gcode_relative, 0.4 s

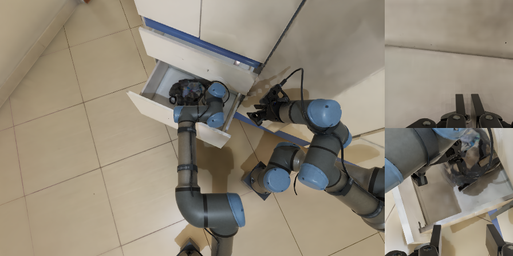R 309 -389 502, 50 2 -86, 1 -100 -2, 42. L 520 -248 181, 11 41 -91, -91 -33 -26, 8. Camera 293 -14 1269, 18 -19 -97, -71 -70 0

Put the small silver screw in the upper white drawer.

T1 G91 G1 X0.0 Y0.0 Z0.0 A0.0 B0.0 C0.0 S41.6
T2 G91 G1 X3.0 Y-6.2 Z0.3 A0.0 B0.0 C0.0 S0.0
